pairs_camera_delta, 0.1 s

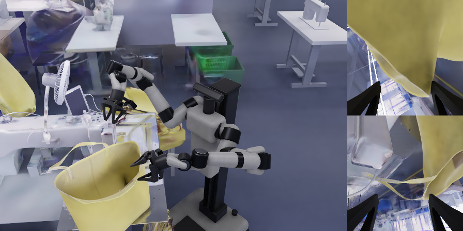R -278 18 1336, -29 96 1, 69 22 -69, 62. L -143 220 1190, -92 36 16, 39 88 26, 62. Base. Camera 1517, 0 -83 -56

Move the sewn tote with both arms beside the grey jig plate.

R: position x=+0 y=+0 z=+0 grip=-1 | L: position x=+0 y=+0 z=-1 rotation rx=+0.0 ry=-0.1 rz=+0.0 grip=+1 | base forward=+8 left=+3 turn_left=+0.6
